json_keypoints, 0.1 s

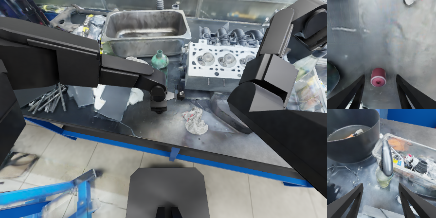R 646 -516 253, 13 -81 -57, -99 -16 1, 63. L 513 44 18, 0 0 -100, -100 0 0, 55. Base. Camera 219 24 515, 50 0 -87, 0 -100 -1
{"right": {"points": [630.7, -418.2, 321.8, 687.1, -508.9, 253.1, 605.0, -522.2, 253.5]}, "left": {"points": [513.0, 44.5, 138.4, 475.8, 44.6, 18.2, 551.0, 44.3, 18.5]}, "base": [0.0, 0.0, 0.000]}

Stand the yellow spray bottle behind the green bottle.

{"right": {"points": [631.3, -421.5, 319.8, 689.3, -511.5, 251.4, 607.2, -525.4, 250.8]}, "left": {"points": [512.7, 45.2, 140.2, 475.0, 47.2, 20.1, 551.2, 47.0, 20.3]}}
